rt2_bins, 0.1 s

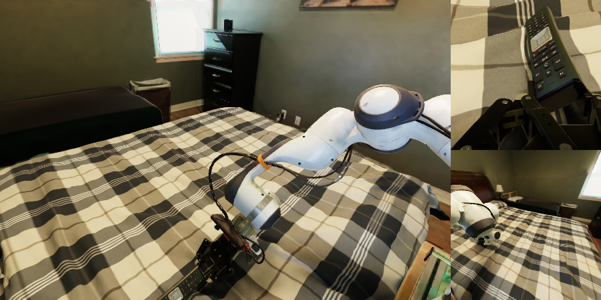R 500 350 34, 0 88 -47, 100 0 1, 43. Camera 180 543 713, 65 -56 -52, -63 -78 5

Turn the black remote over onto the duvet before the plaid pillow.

0 128 128 127 127 128 129 226
